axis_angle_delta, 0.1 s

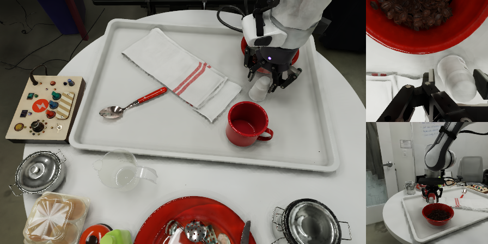R 583 203 52, -1 0 -100, 64 77 0, 52. Camera 952 -8 557, -45 1 -89, 1 100 0

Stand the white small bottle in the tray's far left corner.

position: 0.7 0.2 -0.7; rotation: -0.75 -0.66 0.07 0.4; gripper: 1.1
